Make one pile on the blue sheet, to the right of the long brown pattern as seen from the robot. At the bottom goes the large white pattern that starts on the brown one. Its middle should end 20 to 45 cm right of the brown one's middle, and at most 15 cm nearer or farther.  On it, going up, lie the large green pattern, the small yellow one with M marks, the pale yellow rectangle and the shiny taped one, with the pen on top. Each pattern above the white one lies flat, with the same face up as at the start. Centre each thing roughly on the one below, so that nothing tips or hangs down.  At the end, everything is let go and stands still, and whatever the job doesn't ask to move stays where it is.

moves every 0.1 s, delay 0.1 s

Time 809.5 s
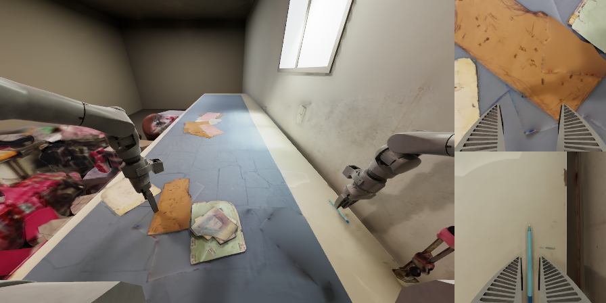C530 R643649363500598521600500503027e632534274 L415637358501600500572500430094e402496298 E500530

R498508501
R499507500
R498505501
R497505500
R497505500
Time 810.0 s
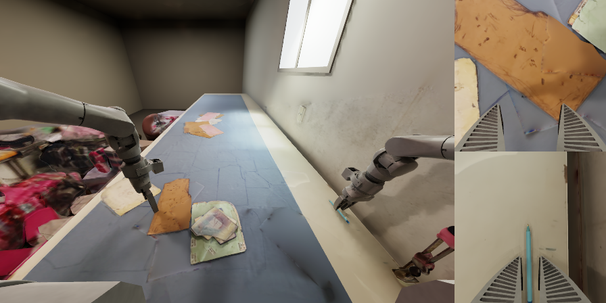C530 R643652363500598521600500502027e631535275 L415637358501600500572500430094e403496298 E500530

R498505500e500495501
R498504500e500494501
R500500500 B500500500
R500500500500500500500
hold
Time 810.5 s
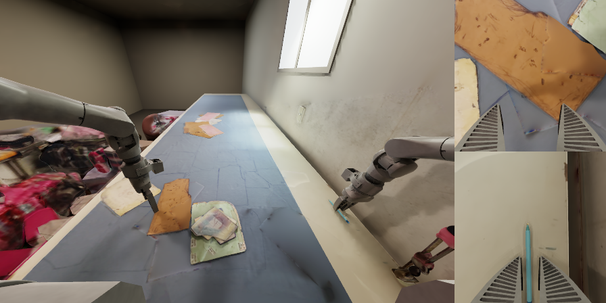C530 R643653362500598521600500502027e631535275 L415637358501600500572500430094e402496298 E500530

hold
R500499502
hold
R500500501
R500501500
